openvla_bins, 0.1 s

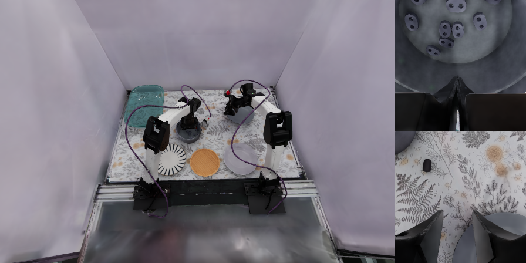R 177 -135 1037, -78 10 61, 28 -82 49, 38. L -83 -15 1030, 0 52 86, -9 85 -51, 0. Camera 941, -2 -51 -86

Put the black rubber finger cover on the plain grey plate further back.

119 131 137 127 130 129 108 130 127 124 128 136 118 0
